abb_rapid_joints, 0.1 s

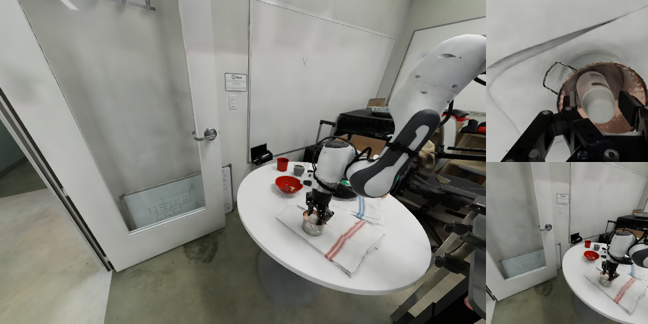R joints 5 58 11 -106 -30 162 -31, 554 192 62, 1 0 -100, -94 35 -1, 48. Camera 345 728 577, 72 -53 -45, -59 -81 1
MoveAbsJ [5.2,57.7,10.7,-106.4,-29.9,161.7,-30.8], vmax, fine, tool0;
g_MoveTo 48.3;

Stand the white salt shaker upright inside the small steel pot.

MoveAbsJ [2.6,48.2,13.6,-114.0,-28.8,159.0,-31.5], vmax, fine, tool0;
g_MoveTo 47.6;
